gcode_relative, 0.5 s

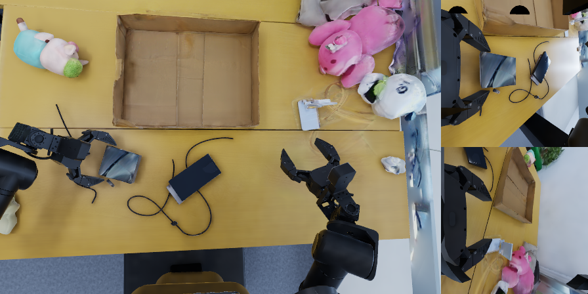R 376 -331 131, 77 25 -58, 29 -96 -3, 108. L 322 235 17, -18 -56 -81, -95 30 1, 108. Camera 295 8 912, 8 -13 -99, -1 -99 13

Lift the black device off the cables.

T2 G91 G1 X10.5 Y47.6 Z48.6 A-0.1 B-0.2 C6.0 S85.0
